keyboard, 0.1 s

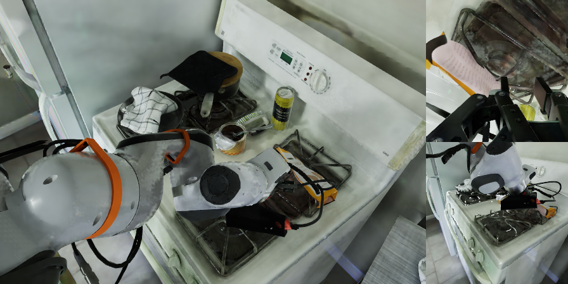R 162 753 491, 45 74 49, -89 31 34, 32. Camera 863, 0 77 64, 100 0 0

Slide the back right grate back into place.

> d2 i2 e3 j3 x1
